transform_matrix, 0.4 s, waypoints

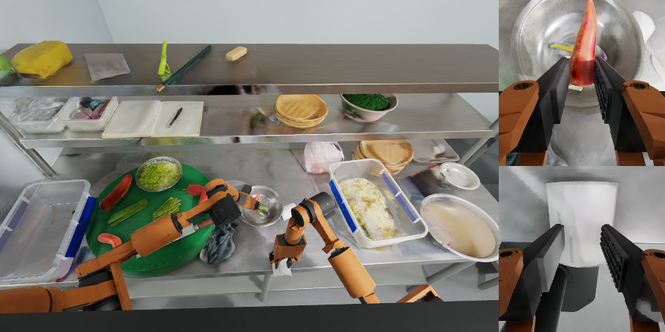R 345 -140 22, 0 0 -100, 5 -100 0, 34. L 527 -41 111, 39 -32 -86, -45 -88 13, 21. Base. Camera 58 1 853, 66 -4 -75, -3 -100 2
right matrix: 0.999 0.046 -0.002 0.345 0.046 -0.999 0.004 -0.140 -0.002 -0.005 -1.000 0.022; gripper: 0.034
left matrix: 0.803 -0.451 0.389 0.527 -0.339 -0.883 -0.324 -0.041 0.490 0.128 -0.862 0.111; gripper: 0.021
base: 0.000 0.000 0.000

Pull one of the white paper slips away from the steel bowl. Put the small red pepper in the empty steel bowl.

right matrix: 0.999 0.037 0.003 0.345 0.037 -0.999 0.008 -0.140 0.003 -0.008 -1.000 0.022; gripper: 0.036
left matrix: 0.803 -0.451 0.389 0.539 -0.339 -0.883 -0.324 -0.073 0.490 0.128 -0.862 0.047; gripper: 0.015
base: 0.000 0.000 -0.001
